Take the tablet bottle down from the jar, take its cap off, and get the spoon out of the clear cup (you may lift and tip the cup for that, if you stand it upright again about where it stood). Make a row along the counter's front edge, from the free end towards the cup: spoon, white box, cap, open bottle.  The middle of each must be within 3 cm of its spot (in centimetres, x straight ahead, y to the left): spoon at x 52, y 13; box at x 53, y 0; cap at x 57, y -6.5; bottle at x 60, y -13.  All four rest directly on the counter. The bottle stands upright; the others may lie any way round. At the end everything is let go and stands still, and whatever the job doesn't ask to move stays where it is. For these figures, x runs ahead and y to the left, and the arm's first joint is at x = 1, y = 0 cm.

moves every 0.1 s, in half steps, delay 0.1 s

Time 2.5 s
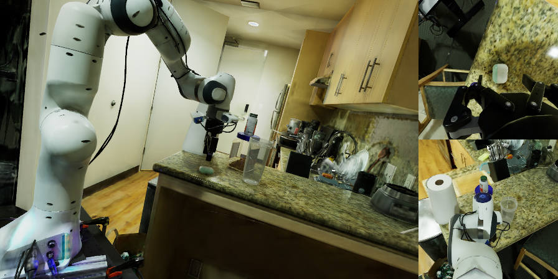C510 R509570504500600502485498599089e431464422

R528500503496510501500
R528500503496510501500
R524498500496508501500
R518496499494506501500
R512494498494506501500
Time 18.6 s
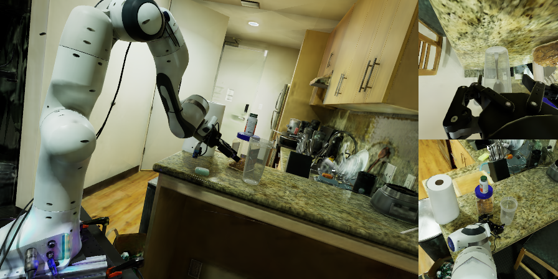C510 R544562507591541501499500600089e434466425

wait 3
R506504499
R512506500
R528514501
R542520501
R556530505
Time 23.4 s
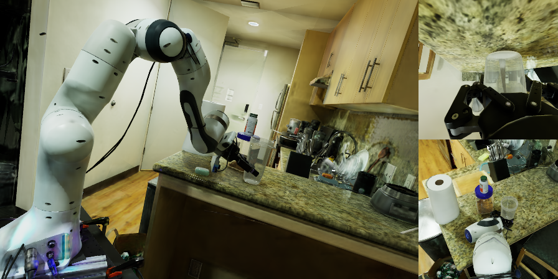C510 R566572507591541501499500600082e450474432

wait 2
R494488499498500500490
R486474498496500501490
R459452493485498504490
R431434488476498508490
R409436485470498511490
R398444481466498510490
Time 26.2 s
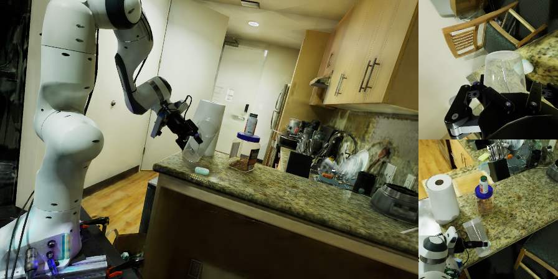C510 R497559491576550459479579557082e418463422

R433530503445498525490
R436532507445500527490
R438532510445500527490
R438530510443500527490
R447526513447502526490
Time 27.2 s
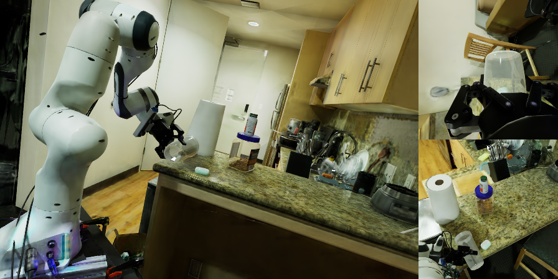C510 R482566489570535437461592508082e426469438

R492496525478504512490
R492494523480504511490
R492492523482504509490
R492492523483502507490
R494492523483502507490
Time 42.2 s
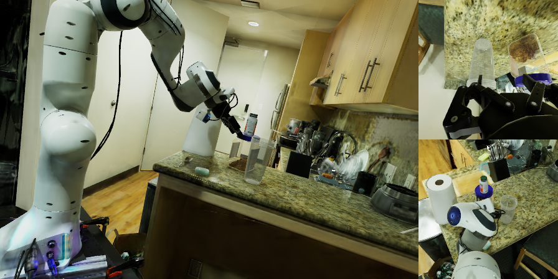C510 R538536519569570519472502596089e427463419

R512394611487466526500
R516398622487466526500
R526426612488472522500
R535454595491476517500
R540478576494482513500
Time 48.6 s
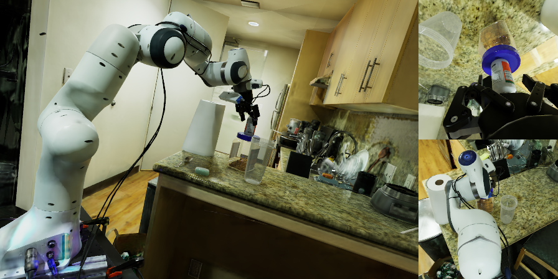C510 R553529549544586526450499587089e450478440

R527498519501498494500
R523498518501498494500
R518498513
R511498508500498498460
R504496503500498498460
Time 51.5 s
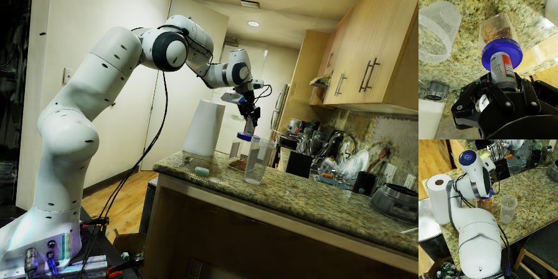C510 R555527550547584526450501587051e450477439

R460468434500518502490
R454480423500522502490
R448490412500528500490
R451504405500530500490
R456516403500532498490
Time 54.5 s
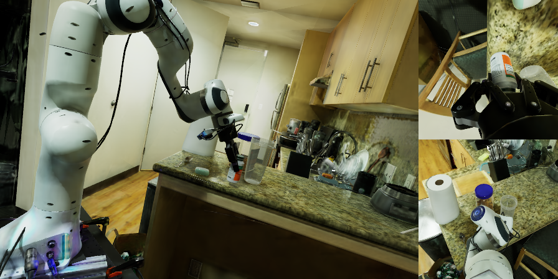C510 R541568484550585485524503597051e431464419

R523510520505502495490
R523504520503500494490
R523504518503500494490
R525504520503500494490
R525502520503502494490
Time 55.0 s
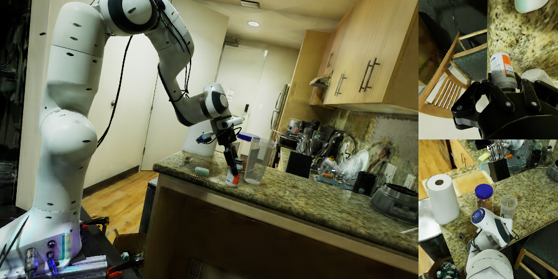C510 R541572484550585485524503597051e432464420

R525498520503502494490
R523498520
R523498520
R523498520
R523498520
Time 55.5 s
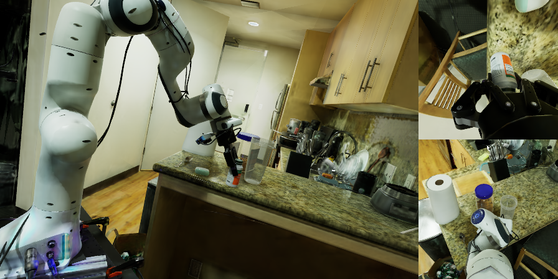C510 R541572485551585485525502597051e433464420

R521498520
R519498517
R514498513
R507498509
R501498504
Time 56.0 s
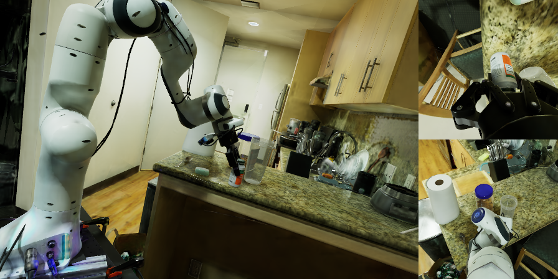C510 R544572487552584486525501597051e435465421

hold
R496498497
R496498497
R497498495
R497498495
R497498495
R497498495
R497498495
R497498495
R497498495
R497498495
R497498495
R497498495
R497498495
R497498495
R497498495500500500517
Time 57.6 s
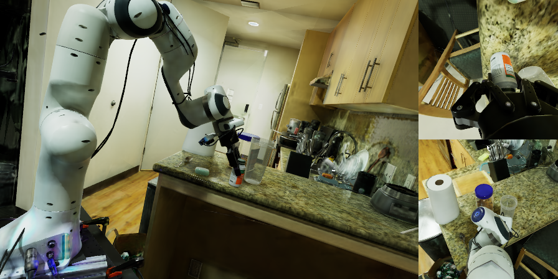C510 R544572487552584486525501597051e435465422

R496498497500500500517
R496498497500500500517
R496498499500500500510
hold
hold
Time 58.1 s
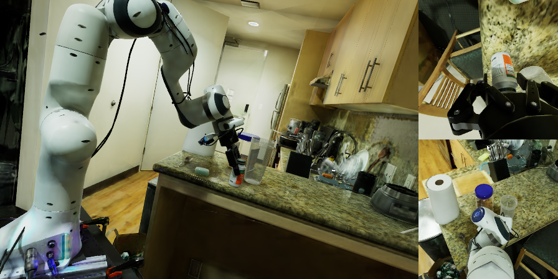C510 R544572487552584486525501597068e435465421

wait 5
R500498502501500506500
R500494502502500511500
R498484502507500521500
R502474502507498532500
R506464503509496540500
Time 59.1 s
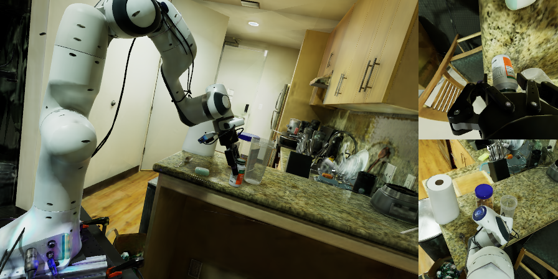C510 R542571486545589487527500596068e434465421

R509458506511494544500
R509460510512494547500
R510462514514494549500
R511468516514494547500
R517474521515494545500
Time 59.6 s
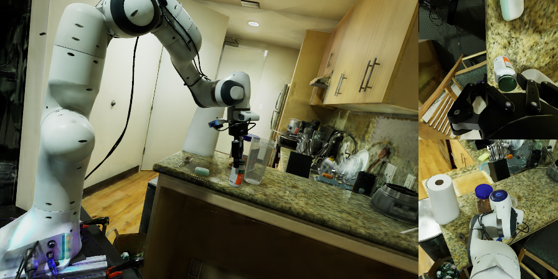C510 R539563485518598494527501596068e436465420

R523484522512494537500
R525492522509496528500
R525500520507496517500
R523504518504496511500
R522506516503496507500
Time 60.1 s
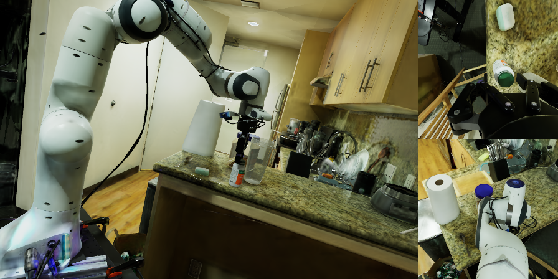C510 R539560486502600498527501596068e440467422

R520506516503496505500
R520504514503496505500
R518504513503496505500
R518504511
R515504507
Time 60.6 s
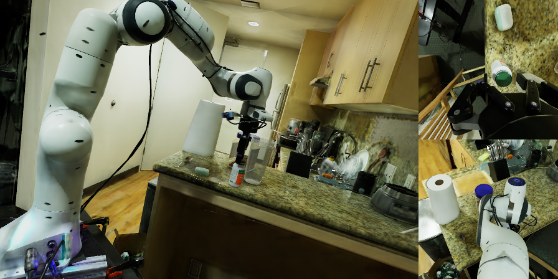C510 R540560487500600499525501597068e443468423

R510504504
hold
hold
R496496497
R496496497
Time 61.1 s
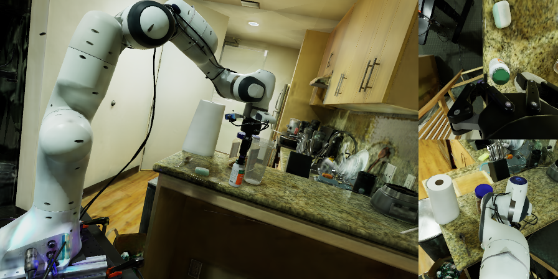C510 R542561488499600499525501597068e445469424

R496498497
R496498497
R494498497
R494498497
R494498497
R494498497
R494498497
R494500497
R494500497
R496502499
R496502499
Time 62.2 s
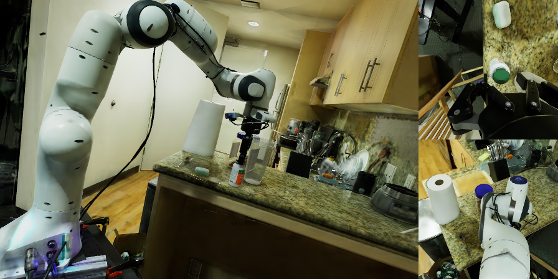C510 R542560488499600499525501597068e444469424

hold
hold
hold
hold
hold
R502500500500500498460
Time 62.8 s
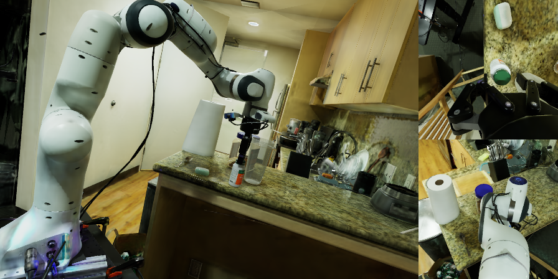C510 R541560487499600499525501597068e444469424

R502500500500500498460
R502502500500500498460
R504502501500500498460
R504502503500500498460
R504502501500500498463
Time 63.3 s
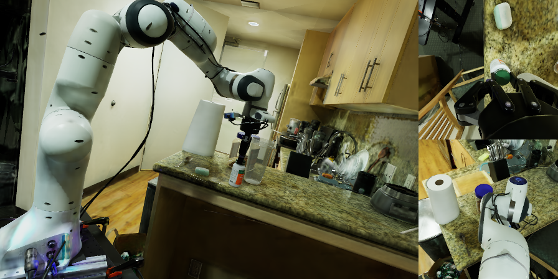C510 R541560487499600499525501597038e444468424

R504502501500500498463
R502502500500500500463
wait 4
R502504500
R502508500
R502508500500454500490
R502508500500406500490
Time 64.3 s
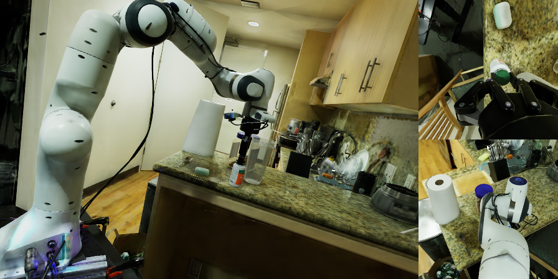C510 R541560488500600499521501598038e444468423

R502508500500370500490
R502508500500352500490
R502508500500350500490
R502508500500386500490
R502508500500384500490
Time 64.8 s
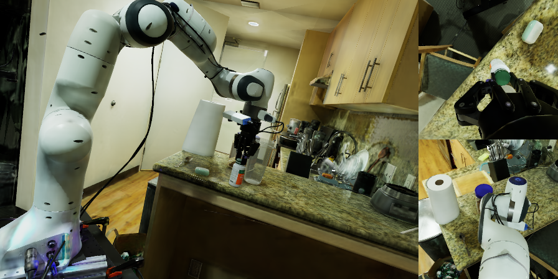C510 R541560487500600500442500582038e444468423

R502508500498372500490
R502508500498354500490
R500508500500350500490
R500508500500388500490
R500508498500384500490
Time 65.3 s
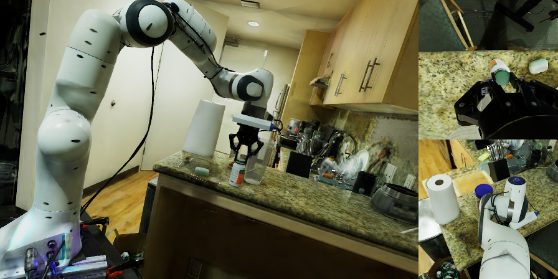C510 R541560488500600501401500513038e444468423

R501508496498420500490
R501508496498448500490
R501508496498474500490
R499508496498486500490
R499508496500492500490
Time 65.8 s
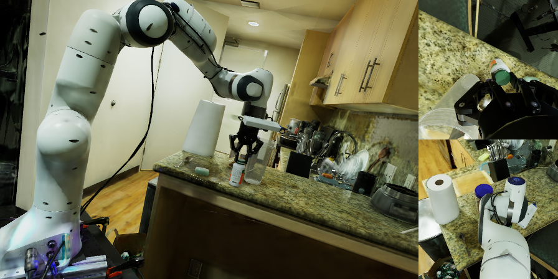C510 R542560488500600500402500480038e444468423

R499508496
R499508496
R499508496
R499508496
R499508496
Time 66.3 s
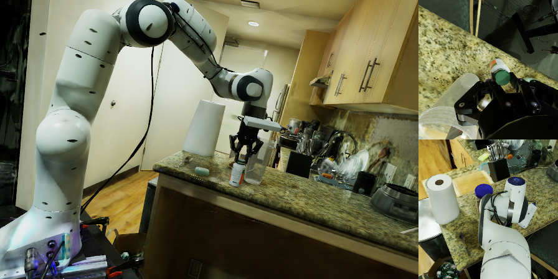C510 R542560488500600501402500478038e444468422

R499500496
R499494496
R499478496
R499464496
R499456496
R499452496
R498456498
R500464498
R500472498
R502478498
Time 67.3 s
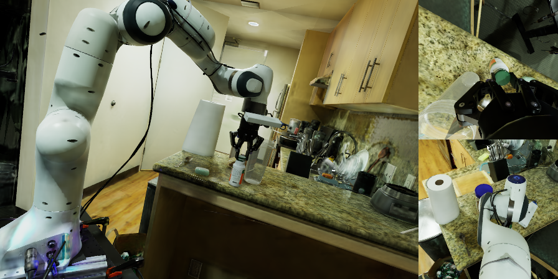C510 R541556487501600501402501478038e443468422

R502478498
R502482500
R502486502
R501494504
hold
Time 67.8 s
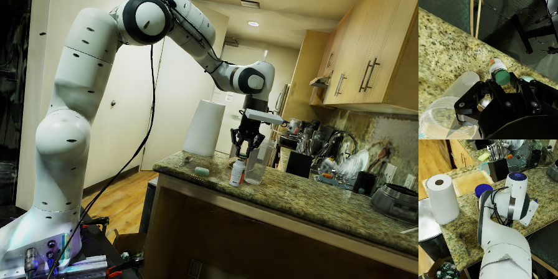C510 R541553487500600500402500478038e443468422

R502504502
R502506502
R502506502
R502506502
R502504502
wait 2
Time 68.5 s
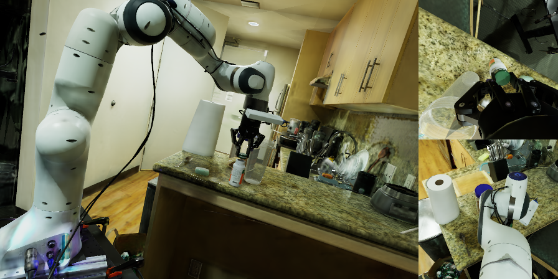C510 R541554487499600500402500478038e443468422

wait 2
R502500502500546500490
R502500502500594500490
R502500502500632500490
R500500500498646500490
R498500500498612500490
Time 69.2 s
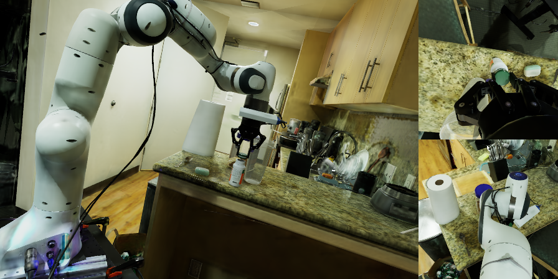C510 R542554487500600501404500529038e443468422

R491500505498576502490
R485500506498548502490
R474500510498544502490
R463500512498548502490
R453500512498554500490
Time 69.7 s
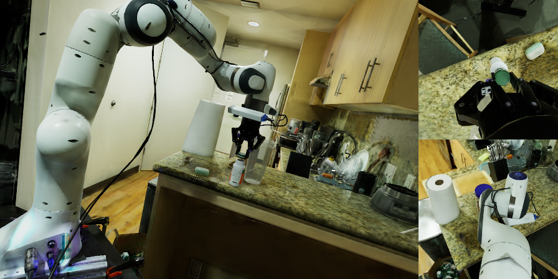C510 R541554489500600501422499562038e443468422

R445500511498558500490
R438502508498560500490
R435502503498562500490
R433508503498562500490
R433514501498562498490
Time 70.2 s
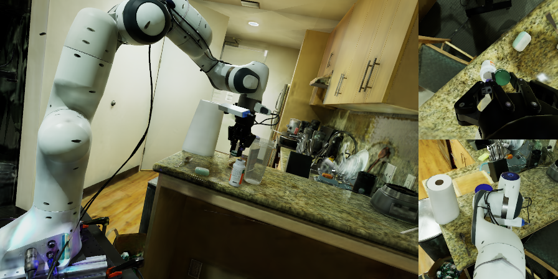C510 R533555494499600500448499585038e440467423

R435522503498562498490
R437528503499562496490
R443538501499562496490
R452546498501562496490
R463558494501560496490
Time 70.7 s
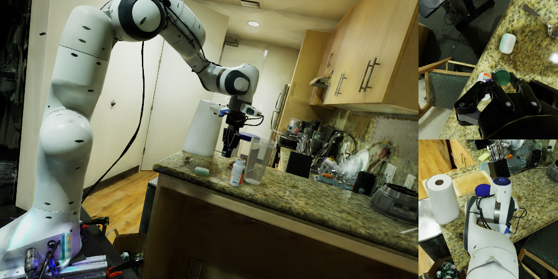C510 R525560496499600499482501598038e437466422

R471568491501560496490
R477574490501550496490
R481574491501538496490
R485562493500526498490
R487554494500518498490
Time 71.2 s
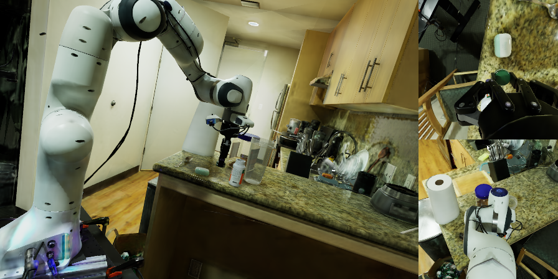C510 R523572496499600500508500600038e438466423

R489546496500512498490
R489540496500508498490
R489536496498506498490
R489532496498506498490
R490524496499506496490
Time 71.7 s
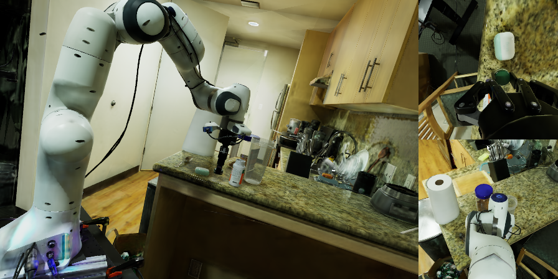C510 R523578496499600500511500599038e440467424

R490524496499504496490
R491524494
R491526492
R491522492
R491516492
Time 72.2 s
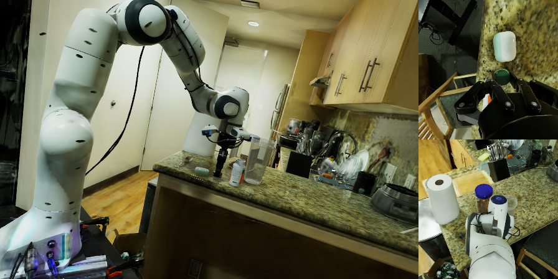C510 R523581496499600500512500599038e440468425

R491512492
R493508493
R493506493
R495502491
R497498491
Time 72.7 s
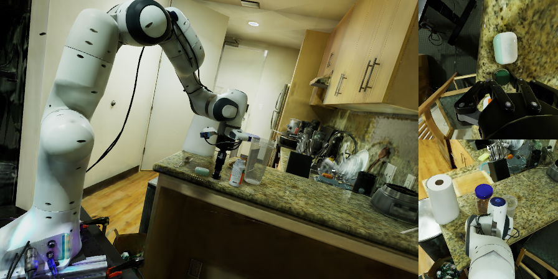C510 R522583496500600500513500599038e440468425

R497496491
R497496491
R497496493
R498496498
hold
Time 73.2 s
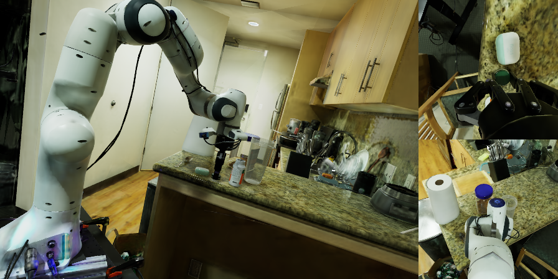C510 R522583495500600499513501599038e440467425

hold
hold
hold
hold
R500500502500500502523
R500500502500500500523
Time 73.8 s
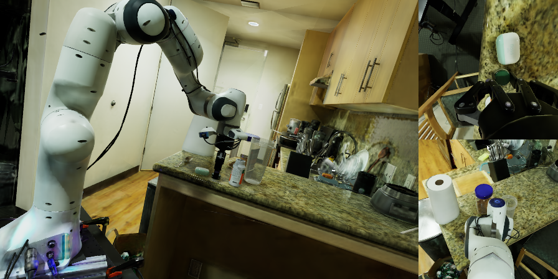C510 R522583495501600499513501599038e439467424

R500500502500500500523
R500500502500500500515
R500500502500500500506
hold
hold
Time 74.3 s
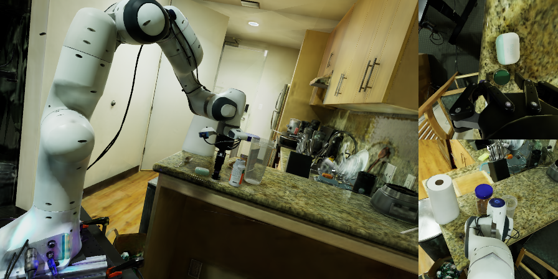C510 R522583495501600499513501599061e439467424

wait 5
R502490500
R502478500
R498452498
R493428493
R473414477
R456408462
R438420447
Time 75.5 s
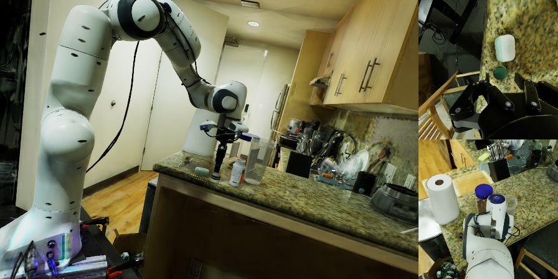C510 R521572494502600499513501599061e434465421

R426436437
R420452434
R416460431
R416462431503500505500
R420462434505500505500
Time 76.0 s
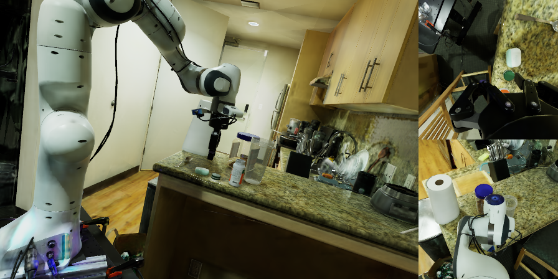C510 R509561484502600497514502599061e421462412

R440472449505498505500
R447476456505498505500
R452480461505496505500
R453484464505496505500
R459484469505496505500
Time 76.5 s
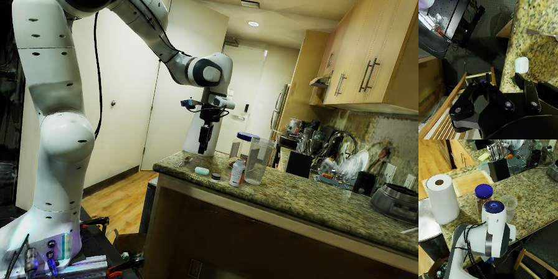C510 R501556476503600497516502599061e410461405

R462486473505496505500
R467488478505494505500
R473490481505494505500
R474492483505494507500
R474492485505494507500
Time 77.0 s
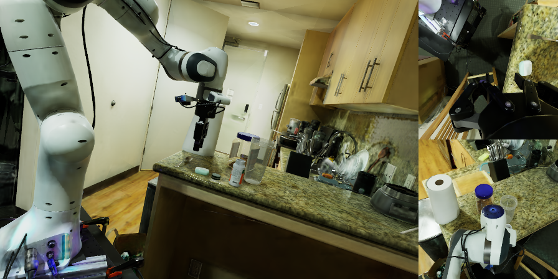C510 R497554473503600497516503599061e404462401

R476492486507494507500
R478492488507494505500
R481494491507494505500
R483498493505494505500
R487500496505494507500
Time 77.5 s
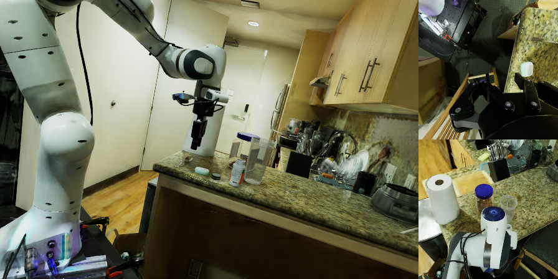C510 R495552471503600497516502599061e402462399

R488500498505494507500
R490500500505494507500
R490500500505494507500
R492500499505494505500
R494500499
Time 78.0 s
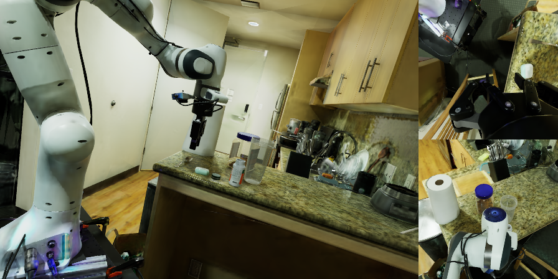C510 R494552471501600499514501599061e401462399

hold
hold
hold
hold
hold
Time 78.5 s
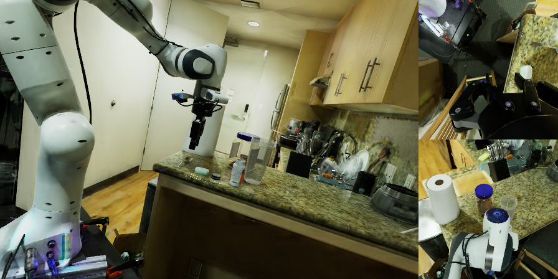C510 R493552470500600500513500599061e401462398

hold
hold
hold
hold
hold
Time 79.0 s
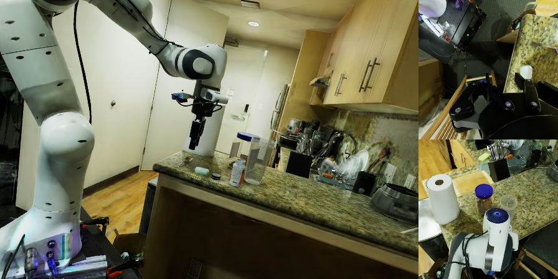C510 R493552470500600500513500599061e401462398

hold
hold
hold
hold
hold
